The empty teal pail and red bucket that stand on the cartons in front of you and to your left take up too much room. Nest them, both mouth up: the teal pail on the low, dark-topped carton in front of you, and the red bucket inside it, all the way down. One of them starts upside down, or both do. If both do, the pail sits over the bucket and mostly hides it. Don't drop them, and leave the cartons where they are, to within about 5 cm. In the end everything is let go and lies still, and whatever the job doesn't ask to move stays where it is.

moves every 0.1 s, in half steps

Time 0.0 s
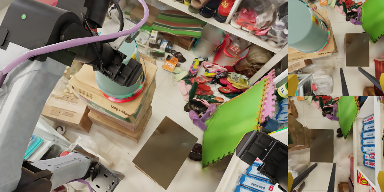C565 R570599259526589537582501443093 L487599317528587540580501440093

L494510516495494503460
L491522532489490507460
L486536554482482509460
L479538568481476510460
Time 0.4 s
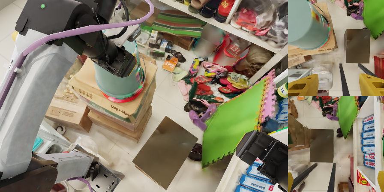C565 R570599259526589537582501443093 L487604322523591534582500443035

L478524554486478507460
L476522553488478505476
L475522555488478505494
L472530568485474506500
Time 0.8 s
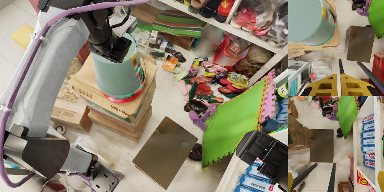C565 R570599259526589537582501443093 L484610332516594528587499451000

L480524546488480505500
L477526543488480505500
L476524547489480504500
L471532562488476505500
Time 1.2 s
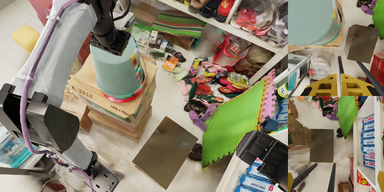C565 R570599259526589537582501443093 L482616341512596524591499459000

L477528543489480504500
L478532542489482504500
L477528549492480504500
L471534565492478504500
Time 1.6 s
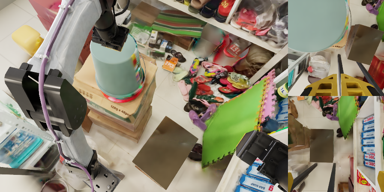C565 R570599259526589537582501443093 L480622350508598520594499466000

L474530546493482502500
L475532545493482502500
L474528552496482502500
L473534566499480502500
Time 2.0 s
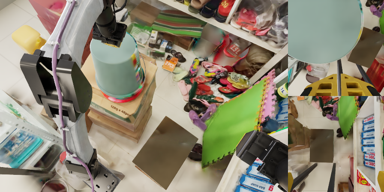C565 R570599259526589537582501443093 L477628358506598518596499473000

L471544562497480503500
L473540553497480503500
L479526550502484501500
L481516544503486500500
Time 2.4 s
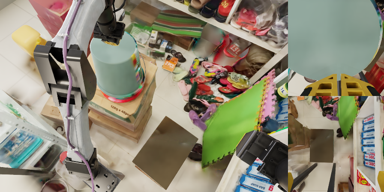C565 R570599259526589537582501443093 L475635366503599516598500479000

L482514537503488500500
L483514530503488500500
L485514527502490501500
L486512525502490501500
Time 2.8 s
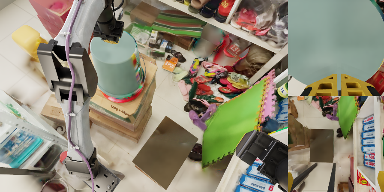C565 R570599259526589537582501443093 L474636369503599517598500482000

L486512525502490501500
L483512523500490500500
L483512523500490500500
L484510518500492500500
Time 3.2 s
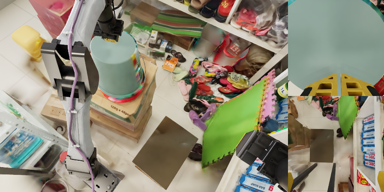C565 R570599259526589537582501443093 L473638373502598518599501484000

L487508510500492500500
L489504507500494500500
L490504505500494500500
L489504504500494500500
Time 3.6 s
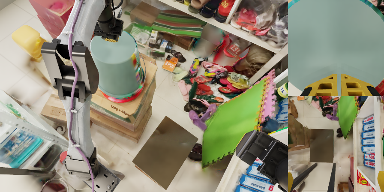C565 R570599259526589537582501443093 L473638373502598518599500485000

L489504504499494502500
L490504502
L493504502
hold
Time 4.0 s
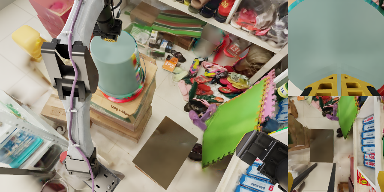C565 R570599259526589537582501443093 L471639374502598518599501487000

hold
hold
hold
hold
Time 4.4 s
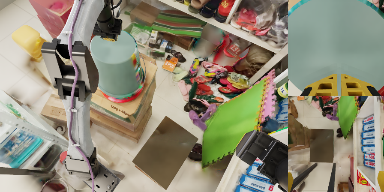C565 R570599259526589537582501443093 L471639374501598519599501487000

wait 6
L501508498
L502516501
L500524503
L500532503
L502534504
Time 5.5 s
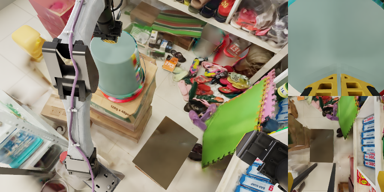C565 R570599259526589537582501443093 L471641373501599517599501487000

L502528510
L502524513
L502524513
L502526510
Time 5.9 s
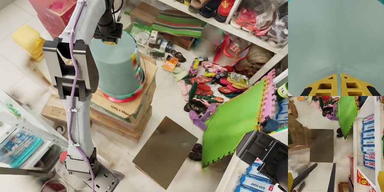C565 R570599259526589537582501443093 L471643374501599517599501487000

L502526510
L502526510
L502524510
L502528510
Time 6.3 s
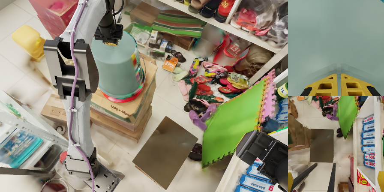C565 R570599259526589537582500443093 L471646375501599517599501487000

L501528508
L502526510
L502528510
L502532507
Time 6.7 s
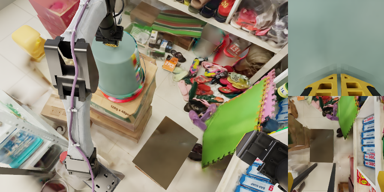C565 R570599259526589537582500443093 L472648375501598517599501487000

L501532508
L501532508
L501536508
L502542510
L502546510
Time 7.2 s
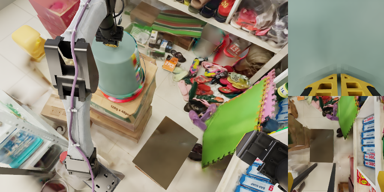C565 R570599259526589537582500443093 L472648375501598518599501487000

L502550510
L502554513
L502556513
L502554510
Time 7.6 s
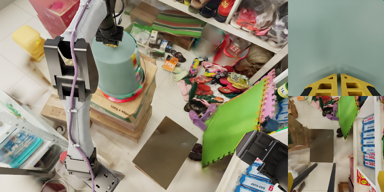C565 R570599259526589537582500443093 L472648376501598519599501487000

L502554510
L501554508
L501554508
L502554507
L502554507
L502554507
L502562510
L502570510
L501578511
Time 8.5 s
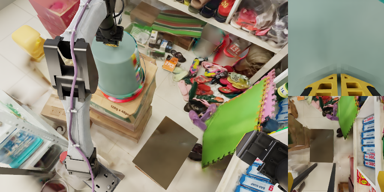C565 R570599259526589537582500443093 L472648376501598520599501487000

L502586513
L502592513
L502600513
L502608513493500499500
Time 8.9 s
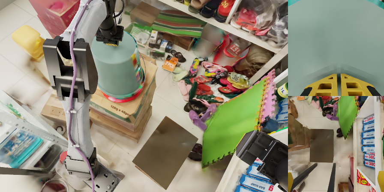C565 R570599259526589537582500443093 L472648377502597523599501487000

L502614510492500501500
L502622507489500501500
L502628504487500500500
L502634501486500501500
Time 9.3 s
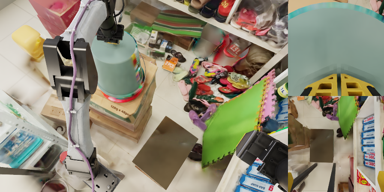C565 R570599259526589537582500443093 L472649380502596527599501487000

L500640497483500501500
L501648493480500502500
L499648486477500502500
L498646480475500502500
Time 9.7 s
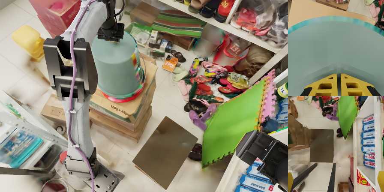C565 R570599259526589537582500443093 L473649383503595532599501487000

L498646475472500502500
L497646469469500503500
L497646466468500504500
L497646466466500503500
L497648466466500503500
L496650465466500503500
L497650463466500503500
L497650463466500503500
L496648465466500503500
L497646466466500503500
L497648466466500503500
L500500500500500500500
hold
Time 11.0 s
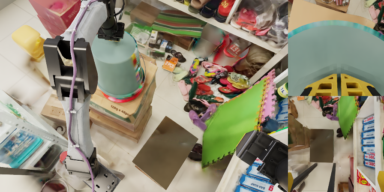C565 R570599259526589537582500443093 L473649384503594533599501487000

L500504497
L500506497
L498506499
R494518516504502508460 L500496500
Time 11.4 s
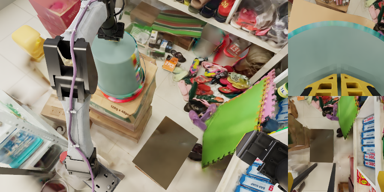C565 R570599259525589537582501443083 L473649384503594533599501487000

R491536532504504517460 L501484498
R487554549508508525477 L498474499503500500500
R486560566512508529500 L496464499
R486554566514510527500 L496464499
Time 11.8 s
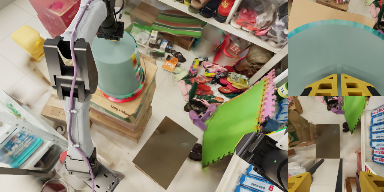C565 R568607262517592536580508440051 L473648383503595532599501488000

R486552569516512527500 L490456502507496498500
R485552574516512527500 L489458504508496496500
R482558577517514530500 L486460501507494495500
R488542563515512523500 L490460502508496496500
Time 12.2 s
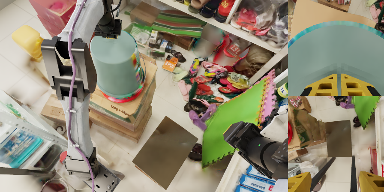C565 R565619272505592538574522436051 L470645384502595532599501490000

R487542562515512523500 L489456504510494495500
R484544565516514524500 L487458502509492492500
R479558571515514529500 L483454504511490491500
R484548560512510526500 L488454505512492492500
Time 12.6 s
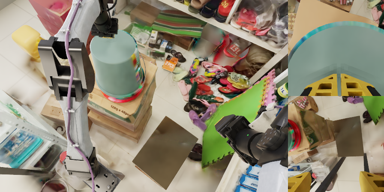C565 R563628279497591540566532433051 L466644384501595532600500495000

R484544562513512524500 L489452507512490489500
R481544565515512523500 L489450507512488489500
R473558572514514527500 L485448508513486488500
R479546558512512523500 L490452505513490488500
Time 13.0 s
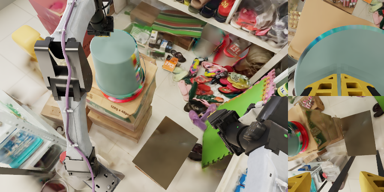C565 R560637286490590543558541430051 L462643385500594533600499502000

R481546560512512523500 L488458505512490486500
R480546564515514523500 L489458507513488485500
R475558570514514527500 L485458508513486482500
R478546557512510523500 L491458508514488483500
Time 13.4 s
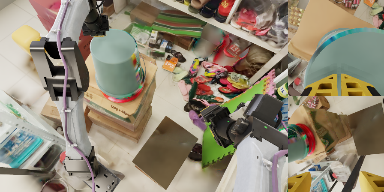C565 R557646294484587546549548427051 L458643385501594533599496510000

R481544560515512523500 L489458509514488483500
R478544563516512524500 L488460511516486482500
R472558570516512527500 L484460513517484480500
R475546557512510523500 L490462512517488483500
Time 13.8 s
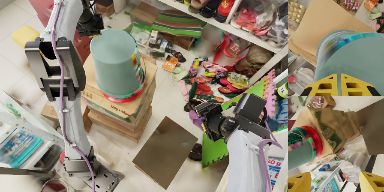C565 R554655301478584550539555426051 L453643385503594533598491519000

R476544559515510523500 L490464512517488483500
R475542563517512523500 L491466513517488483500
R470556569518512525500 L486466514517486480500
R472546555513508522500 L490464515517488483500
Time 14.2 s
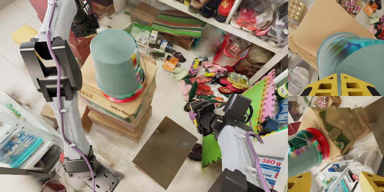C565 R551664308473579555529561426051 L449643386504594535595486527000

R475544557516508521500 L488470514517488483500
R475542563520510522500 L491476513516488482500
R469556568521510525500 L488480514515486479500
R472544552516508521500 L493476515516488482500
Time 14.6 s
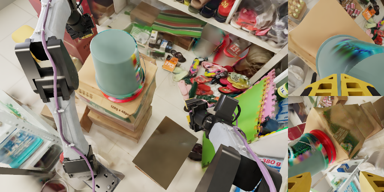C565 R548674314469574560519566427051 L445644386506593536592480535000

R472540555519508521500 L493484515514488480500
R474536562522508521500 L494492516511490478500
R469552568523508522500 L491500516509488477500
R470544551517506520500 L496502515510492479500
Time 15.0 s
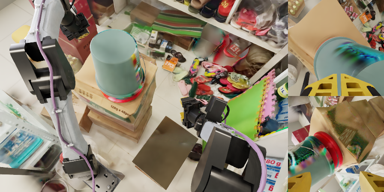C565 R544683321467568565509571430051 L441644386509592538587474542000

R472538552522506521500 L497520516507492477500
R472534558526506519500 L501538517502492473500
R467548564529508522500 L500554516497490469500
R469536552524504518500 L501546514498494475500
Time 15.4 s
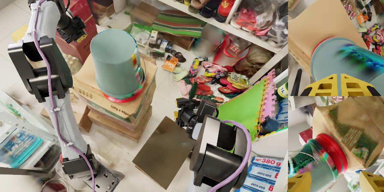C565 R540695326464562570498575434051 L438650387515592536581468549000

R474526559530506517500 L504548514499494473500
R477518570537506515500 L507546516500494469500
R474530577541508516500 L509556518501492464500
R475518555531504513500 L509542518503496471500
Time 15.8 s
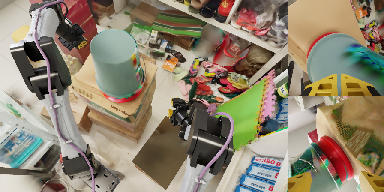C565 R536705332464552577489580441051 L436660386524592531574462556000

R474512549534504513500 L511546518502496470500
R479506556539508512500 L517552517502498467500
R476520559544508513500 L518566516500498463500
R468532544542510515500 L514576514498496462500
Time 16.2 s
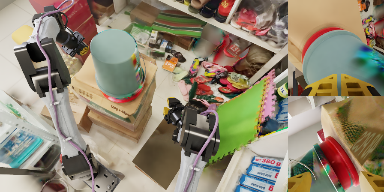C565 R532712338463539584481586452051 L436672386534590527566457561000

R472524536544512516500 L514570514503496463500
R480506536545514512500 L513556519506498465500
R487490534545514512500 L514542520510498469500
R492480528542512509500 L516532521510500472500
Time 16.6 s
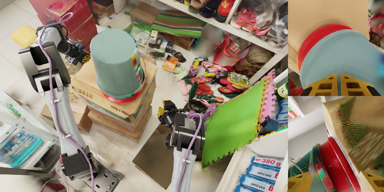C565 R528720341465524591473590466051 L435684385545586524558452565000

R495478525532508506500 L514522520512500476500
R497478516523506504500 L514508520513500482500
R498480512517504501500 L513494519513502485500
R499482507513502500500 L514486517513502488500
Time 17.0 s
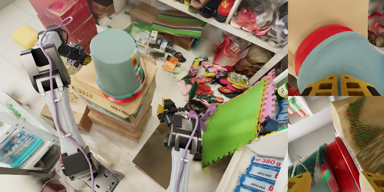C565 R528719343467517593470591473051 L436688386549584525555448565000

R496488505511502499500 L514488514510502488500
R497492503508502499500 L514490514509502489500
R497492503508502499500 L512490513509502489500
R496494502508502499500 L509492511508502494500
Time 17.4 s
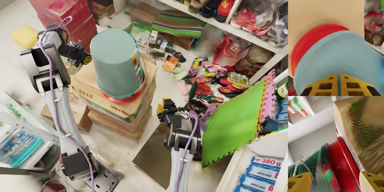C565 R527718343467515593470592475051 L437687387551582527554445564000

R499494502507500498500 L506494508507502495500
R499492502507500498500 L505496504
R502488501507500498500
R502486501507500498500
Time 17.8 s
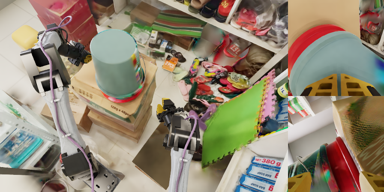C565 R527719343467515593470592475051 L437686388553580529553442562000

R502486501507500498500
R502486501507500498500
R502486501507500498500 L500502497
R502486501507500498500 L500502497
R502486501507500498500 L500502497
R502486501507500498500
R502486501507500498500
R502486501506500500500
R502486501507500498500
R502486501507500498500
R500486503507500498500
R500486503506500500500
R500486503507500498500
R502486501506500500500
R500486503507500498500
R492492512506502500500 L504510501500498497500
R485496521506502502500 L512520502501498493500
R474504533510504503500 L519532503502498486500
R465518538512504505500 L526538506502498479500
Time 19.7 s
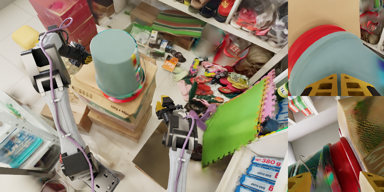C565 R525718348468510594470593480051 L438688388554579530552441562000

R463530534510506506500 L533544507504496474500
R466534531511508509500 L536546507503496471500
R474528531511508509500 L540528502504496477500
R480520530512508508500 L545510499504496485500
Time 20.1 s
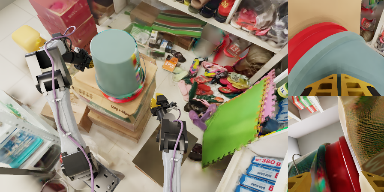C565 R519722353469502595468594488051 L441697387561573531545436562000

R490514518508508506500 L552498491503498490500
R498512509502506504500 L552476497505498494500
R502510501499504504500 L564454499507500495500
R500510500 L575450495505504494500
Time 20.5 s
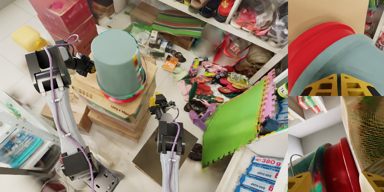C565 R518722355471499596467594491051 L443701384559573534543436563000

R500510500 L585452493504506493500
R498510499 L589454494502508491500
R498510499 L582456496501508490500
R498506499 L578458495501506490500
